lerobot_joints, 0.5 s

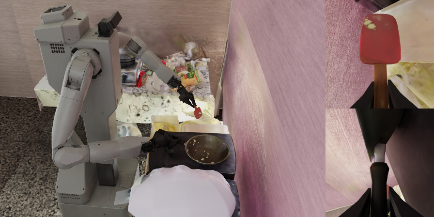R joints 14 -38 20 110 -128 -1 -1, 505 -165 306, 86 48 -17, -24 7 -97, 22. L joints 32 65 -65 -97 1 -1 7, 597 245 279, 66 -54 -52, -68 -12 -72, 17. Camera 528 -1548 1473, -7 82 -56, 100 8 0
{"right_j1.pos": 14.3, "right_j2.pos": -38.0, "right_j3.pos": 20.5, "right_j4.pos": 110.4, "right_j5.pos": -128.2, "right_j6.pos": -1.5, "right_j7.pos": -1.3, "right_grip.pos": 25, "left_j1.pos": 31.5, "left_j2.pos": 64.7, "left_j3.pos": -65.1, "left_j4.pos": -97.0, "left_j5.pos": 1.4, "left_j6.pos": -0.6, "left_j7.pos": 7.4, "left_grip.pos": 19}

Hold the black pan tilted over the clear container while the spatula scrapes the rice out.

{"right_j1.pos": 16.3, "right_j2.pos": -33.6, "right_j3.pos": 17.3, "right_j4.pos": 110.2, "right_j5.pos": -125.4, "right_j6.pos": -5.2, "right_j7.pos": -3.9, "right_grip.pos": 0, "left_j1.pos": 27.6, "left_j2.pos": 56.5, "left_j3.pos": -59.0, "left_j4.pos": -96.8, "left_j5.pos": 16.8, "left_j6.pos": 14.1, "left_j7.pos": 7.3, "left_grip.pos": 0}
